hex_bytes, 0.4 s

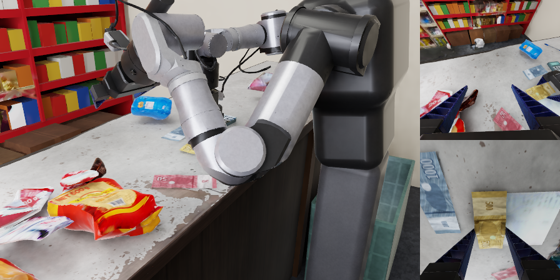R -19 448 1087, 0 100 0, 87 0 -49, 64. L -218 262 871, -53 59 61, 74 -4 67, 103. Camera 470, 0 39 92, 100 -1 0

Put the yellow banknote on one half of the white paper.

7F2800802800800800881800800800800800800000
